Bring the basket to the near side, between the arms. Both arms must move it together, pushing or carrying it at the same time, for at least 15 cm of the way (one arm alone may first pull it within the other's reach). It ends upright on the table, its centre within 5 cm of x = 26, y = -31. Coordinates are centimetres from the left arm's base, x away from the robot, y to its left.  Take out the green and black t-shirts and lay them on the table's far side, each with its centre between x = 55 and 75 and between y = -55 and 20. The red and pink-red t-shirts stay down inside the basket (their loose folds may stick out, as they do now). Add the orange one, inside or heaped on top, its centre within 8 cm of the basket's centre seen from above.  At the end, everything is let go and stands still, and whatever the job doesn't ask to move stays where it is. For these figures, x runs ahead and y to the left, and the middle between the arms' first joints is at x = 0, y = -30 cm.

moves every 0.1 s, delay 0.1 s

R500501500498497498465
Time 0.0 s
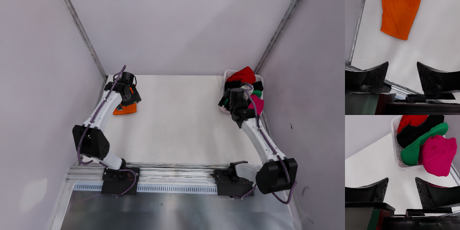C559 R578694379525555580589519459085 L436700382478586547589498545085

R501503501497494497465
R502506502493486492475
R503508504489480488500
R506510505485472483500
R506508507483466481500
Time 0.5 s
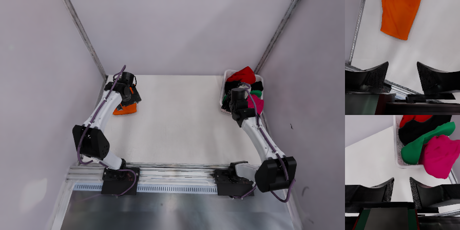C559 R578698378519560578595510469049 L436700382478586547589498545085

R505503508482461479500
R505503507482459479500
R504506505481457478500
R505508503480457478500
R506509502480457478500
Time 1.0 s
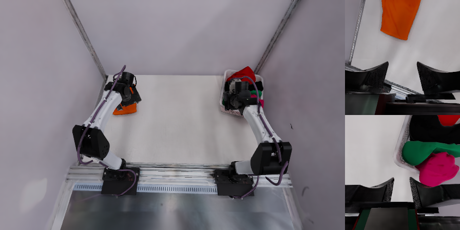C559 R581703381503576565598486511049 L436700382478586547589498545085

R507509502480457478500
R509509501480458478500
R510509500480458478500
R510509500479458478500
R510509499479458478500
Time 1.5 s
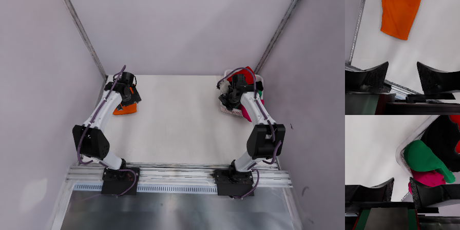C559 R583708383498590544575473560049 L436700382478586547589498545085

R509507498480461480500
R509506497481464481500
R508503497485471485500
R507500497489478488500
R506498496493486492500
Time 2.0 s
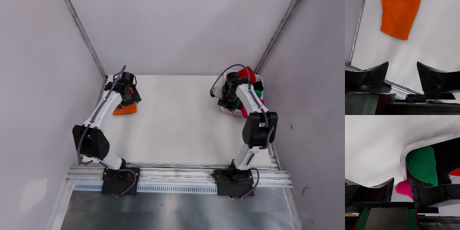C559 R586713384503597523539478589049 L436700382478586547589498545085

R505495497496491495500
R503494499498495497500
R502494500498497498500
R502494500499498498500
R502494501
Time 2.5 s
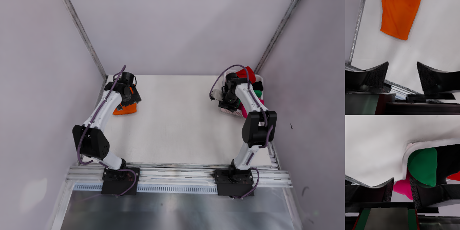C559 R587713383505598519530480593049 L436700382478586547589498545085

R501496500
hold
hold
hold
hold
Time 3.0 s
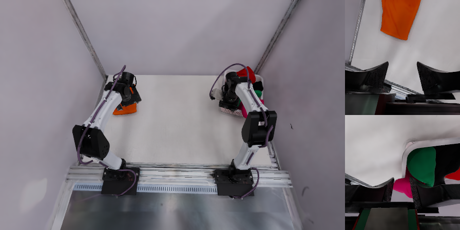C559 R587712383506598519528481594049 L436700382478586547589498545085

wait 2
R500503502
R500506503
R500513506
R500520508
R500529511
R500537512
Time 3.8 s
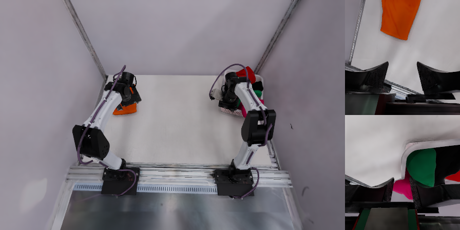C559 R587714385506598518528481594049 L436700382478586547589498545085

R500539510
R500536511
R500527509
R500520507
R500514503
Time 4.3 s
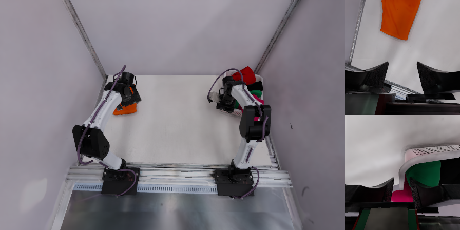C559 R587725389506598518528481594049 L436700382478586547589498545085

R500511500
R501509499500500500460
R501509497499500500460
R501508497499500500460
R500505499499500500484
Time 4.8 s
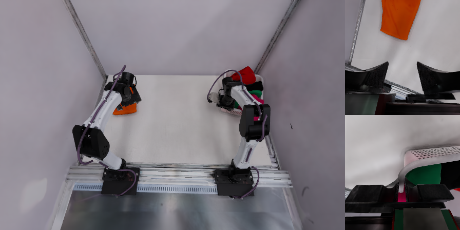C559 R587726389506598519528480594016 L436700382478586547589498545085

R499505499499500501484
R499505499499500501484
R495505495 L508501501500502500467
R490505491499498501490 L516502501500503499467
R479505481499497501490 L537504502500507499476
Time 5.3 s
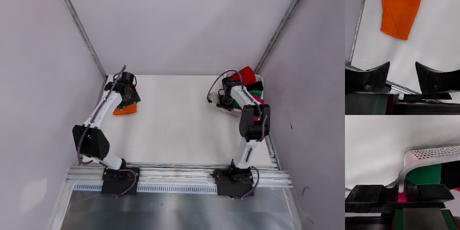C559 R587726389507598519528480594016 L437700382479586547589498545064

R471504470499496501490 L554506504500510498500
R456504457497494502490 L573507506501514497500
R443503445495492504490 L583505510502515496500
R437503439493491505490 L590500513504515495500
R439503438493492505490 L594498516505515494500
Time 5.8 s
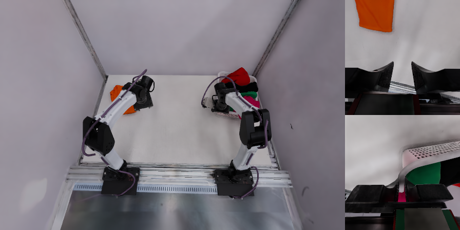C559 R577726382510596525522473594015 L460706381488588545596500527052

R443502439493494505490 L594499515505515493500
R446502438493495505490 L594500515504515493500
R447501437493496504490 L595500514504515492500
R448501436493496504490 L597500513503516492500
R454501440493497503490 L588499510503515493500
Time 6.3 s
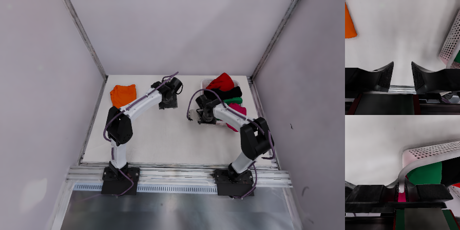C559 R554726365506596526510473596015 L496710384502588547600496504052

R460501444493498503490 L578499507502514494500
R472501455493499503490 L555498502501511496500
R482500463493501503490 L538496500500509498500
R492500473493502502490 L519494498500506499500
R497500478493502502490 L509492499500504500500
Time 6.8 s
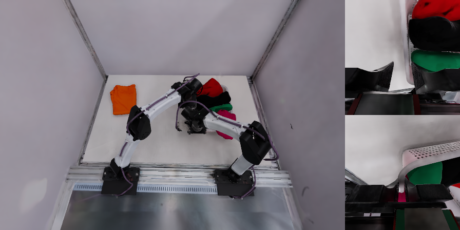C559 R540726352504596527504473596015 L522713387514587547599489490052

R500500481493502502490 L503492498
R500500482493502502490 L503491499
R500500482493502502490 L503492499
R500500482493502502490 L503493499
R501500483493502502490 L503494499
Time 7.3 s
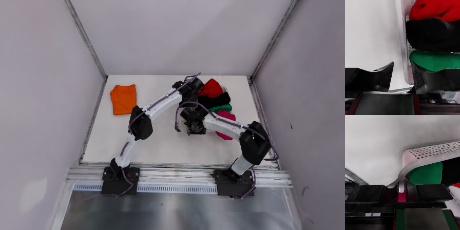C559 R539726352504596527504473596015 L523713387515587546599490488052

R501500485493502502490 L503496499
R502500488494502502490 L503497500
R502501491495502502490 L501499500
R501501493496502502490
R500502495497501502490
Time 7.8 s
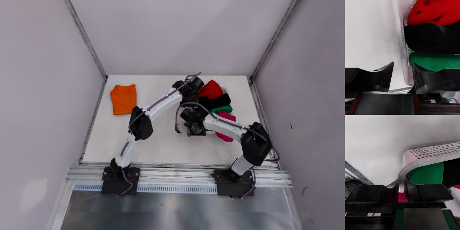C559 R540726348503597523504477597015 L524711386516587547598489486052

R499502497
R499502498
hold
hold
hold
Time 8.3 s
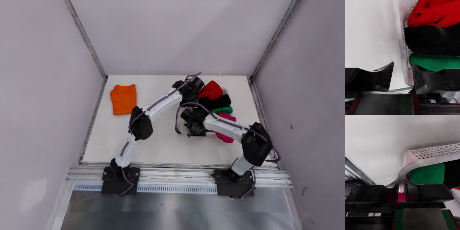C559 R540726347503598521504479598016 L524711386516587547598489486052

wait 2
L500505501500499500492
L501508502500499500492
L502516506500498499494
L505520510501498498500
L507529515501497498500
L509534518502496498500
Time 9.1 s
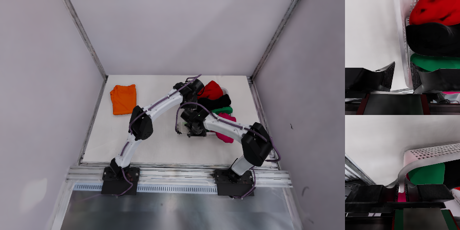C559 R540726347503598521504479598016 L523716386514588545599491487044

L510536519502496498500
L509535518502495498500
L507525517502495497500
L505516516503495497500
L502507514503495497500
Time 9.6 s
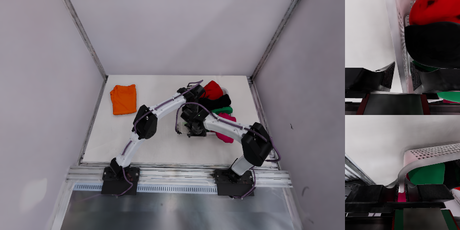C559 R540726347503598521504479598016 L527729389514588545599491487044

L500503512502496498500
L498502510502496498460
L497503510502496499460
L497502510502496499468
L497502507502498500480
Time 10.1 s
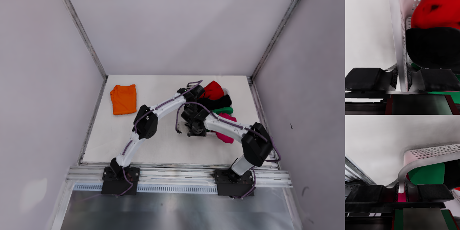C559 R540726347502598521506479598016 L528729390515588546599488490020

L497501507502499501481
L497502506502499501481
R491500496 L489501501
R483499491 L480500496
R470499484 L466499488
R458498477 L452498481501498503490
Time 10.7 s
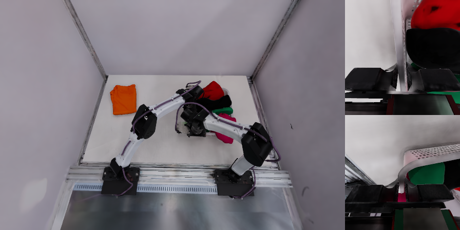C559 R538726346502598521507479598016 L527730390518587547598485490019

R447498472500497498490 L438498475500497505490
R442498470501496498490 L430497472500497506490
R438498468501495498490 L426497470501498506490
R437498467501495498490 L423497468501499506490
R438498468502495498490 L424497469501499507490
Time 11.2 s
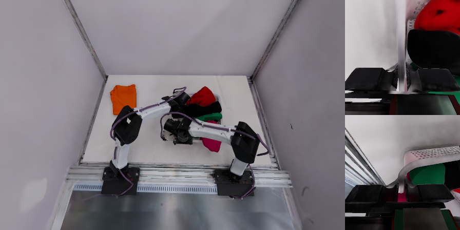C559 R518726335501598520507480598016 L507730378518587547598483494016

R440499468502496498490 L425496469501500507490
R446499471503496497490 L431496472501500507490
R450499473503496497490 L435496473502501507490
R459499478503495497490 L445496479502501507490
R468499482503495497490 L453496483502501507490
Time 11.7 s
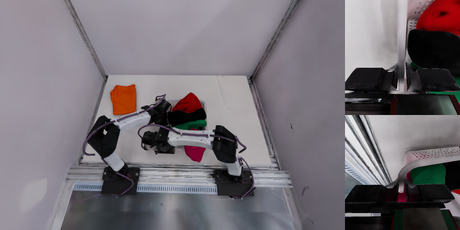C559 R495726323499598519506481598016 L484730366517587547598482497016

R481500490503496497490 L467496491502502507490
R490500496503496496490 L477495496502502507490
R496500499504496496490 L483495500502502507490
R498500500504495496490 L485495501502502507490
R499500500504495497490 L485496501502502507490
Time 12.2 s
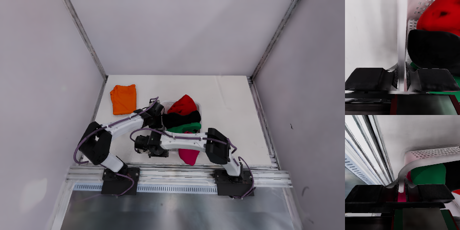C559 R489726320499598519506482598016 L478730363517587547598482498016

R499500500504495497490 L485495501502502507490
R499500500504495497490 L485496500502502507490
R500500500503495497490 L486496500501501507490
R501502501503495496490 L488498501501500506490
R503502501503495496490 L489499502501500506490
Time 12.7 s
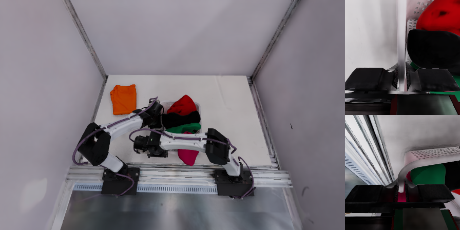C559 R488725319498598519506481598016 L477729363517587547598483496016

R503503501503495496490 L490499502501500506490
R503503501503495496490 L490499502501500505490
R503503501503495496490 L490499502501500505490
R504503501503495496536 L490499502501500505540
R503503501503495496536 L490499502501500505540
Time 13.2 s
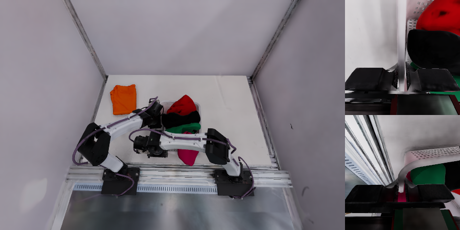C559 R488726319498598519506481598017 L476729363516587547599484495017

R504502502503496496533 L492499502501499504536
R501498514507498498500 L507498497499499497500
R500496517507499500500 L511498496498498495500
R499497516507500500500 L511499497498498495500
R498496515506500501500 L510498497498498495500
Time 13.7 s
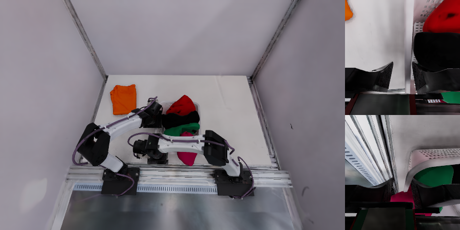C559 R489727315502599515501485599052 L471729364509587549600493494055

R498491513506501502500 L508492496499498495500
R497487509504501504500 L508485494499499495500
R496474503502501507500 L503471493500500496500
R496461497500501509500 L499458494501500497500
R496446498499501514500 L487456502502499498529
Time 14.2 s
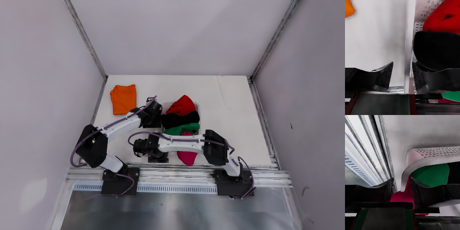C559 R490727317504598519500481598052 L471724363509587549600491497055

R497432499498501520500 L476460510501498499529
R500431505496501525528 L461478524501497502521
R503435512494500527528 L451492537501496504500
R507449523493499527521 L450504546502498504500
R510464528493497526500 L453509553503500503500
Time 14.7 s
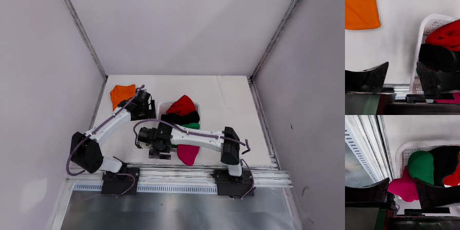C559 R491707320484597517506484599079 L458712371503584553599492507084

R512475532493496526500 L456510560505502502500
R510477535494495527500 L458507566508502501500
R512476536495494528500 L458503570510502501500
R514475537497493528500 L458502572511502501500
R517476536498492526500 L456502573512502502500
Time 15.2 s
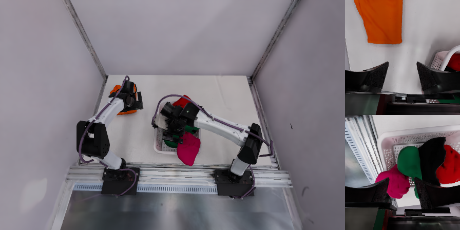C559 R503701336464593510513494599079 L436717389492584553599499516084

R519477535499492525500 L455503572512501502500
R517479531500491523500 L458503567512502502500
R516482526500491520500 L462502562511502502500
R508483517501491517500 L473500550510503501500
R502483509501491515500 L482498541509503500500
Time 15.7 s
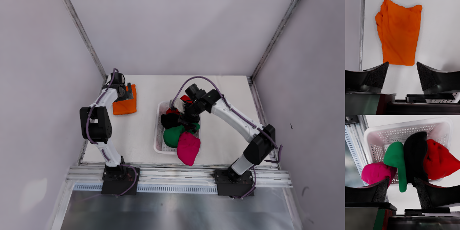C559 R516697352447585507514501599079 L418720410485580558598502522084

R495485501501492512500 L492497528507504499500
R492487496501493510500 L498497521506505499500
R490488495501495508500 L501498516506505498500
R491488496501496507500 L502499515505504498500
R492489496501497507500 L502499514505504498500
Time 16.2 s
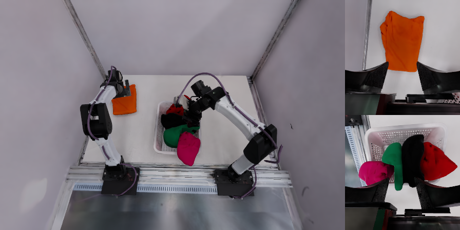C559 R518696354442581504509502600079 L414720415484579560598503522084

R492489496501497507500 L501500514505504498500
R493489497502498506500 L501499512504503499500
R495490499502499505500 L500499510504502499500
R496492501503499504500 L501498506
R497495501502500502500 L501498503
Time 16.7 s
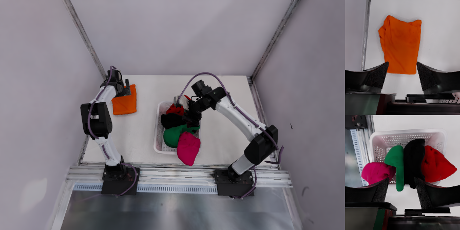C559 R516694353438578502507502600079 L415720418487577563598501519084

R498499502
R500502502
R500502501 L499501497
R500502501 L500501497
R501502500 L500501497
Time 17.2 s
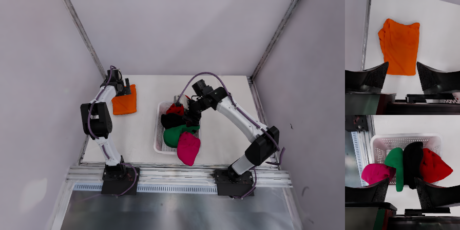C559 R516693353436577504506501600079 L415720419488575565598500518084

R501503500 L499501497
R501502500 L499501498
R501502500 L500501498
R501502500 L500501498
R501502500 L500501498
R501502500 L500501498
R501502500 L500501498
L500501498
L500501498
L500501498
R498505500 L498506500499501500500
R497508500 L496510502499502500500
R493516500 L493520507499504500500
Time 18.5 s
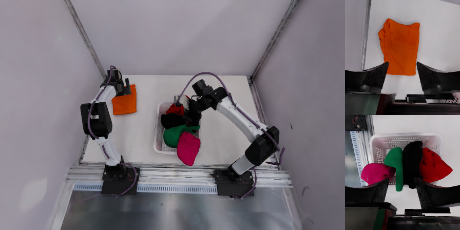C559 R516693353437577504507500600079 L415720419488575565598500518084

R491523502499502500500 L490530511499505500500
R488529503 L491539514499506500500
R486531505 L492540515500507500500
R487529507502502502500 L495534514502506500500
R488528508502502502500 L498529512503505500500
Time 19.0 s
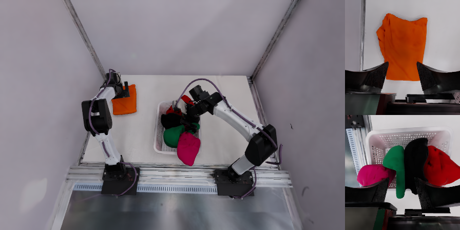C559 R514703352438579503507502600079 L411730421490578562599500516084

R490526508502502502500 L499526511503504500500
R491524508502502502500 L500525510503503500500
R493523507 L500524508503503500500
R494521506 L500524506502502500500
R494516505 L500519506502502500500
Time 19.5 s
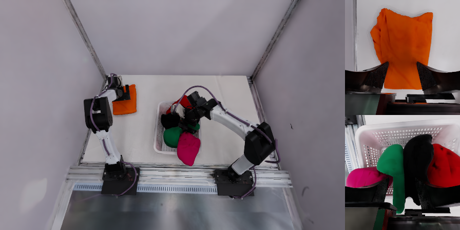C559 R512713353438578504509502600079 L410739423491577563599500513084

R495512505 L500517506
R495507504 L501516503
R496505503 L501516501
R497504502500500500460 L501515499499502500460
R498504502500500500460 L502515499499502500460
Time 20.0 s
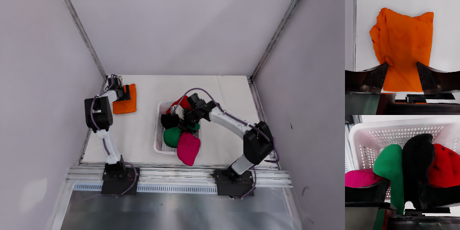C559 R511715354437578506509500600075 L409739425491575565599500513079

R498504501500500500460 L502516497498502500460
R498504501500500500460 L501521490494501500460
R499503501500500500462 L501521490494501500460
R499503500499500500479 L500521489494500500470
R500503501500500500485 L500520489494500500488
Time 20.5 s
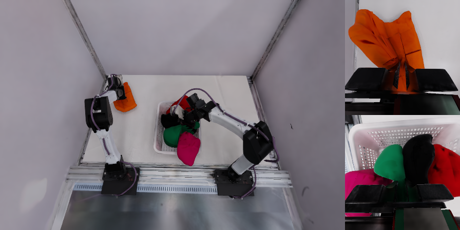C559 R511716354437577506509500600015 L410738428493572569599500511013

R500503501500500500485 L501518489494499499488
R500502501500500500485 L501518489493499499488
R500495501 L501513488493499499490
R500490501 L501509487493499499490
R501476500501500501490 L501497485493499499490
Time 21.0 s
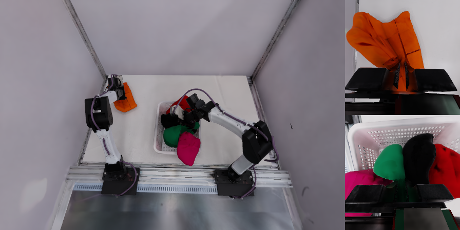C559 R511717354437578505509501600015 L410739428493572569599500511012

R501462500501499502490 L501485483493499499490
R502444501501499503490 L502468480494499499490
R501430500501499505490 L503449478495499499490
R502422500502499506490 L505429476497499499490
R503419499502499507490 L506410479
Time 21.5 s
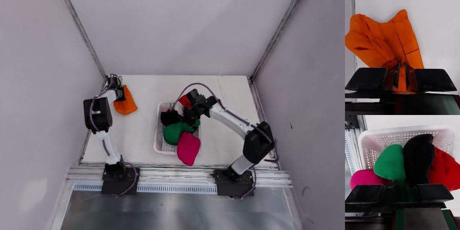C559 R511706354438578505510502599015 L411737421493578562599500511011

R504419496501499507490 L509394479505499500490
R504421493500498507490 L512385478507499501491
R504429491499497507490 L514389478508499500491
R505437490499497506490 L514398478508499500491
R506451489498497505490 L516419481507500499491
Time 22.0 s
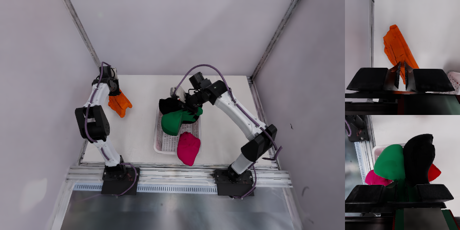C559 R511681357434575508511499599015 L411709412492580560599502512010

R505460489498497505490 L515437485506500499491
R504471489499497505490 L511453491506500499491
R503477490500497505490 L508461497507499499491
R502479491501497505490 L507462502509499500491
R501479493502497506490 L506460506511499500491
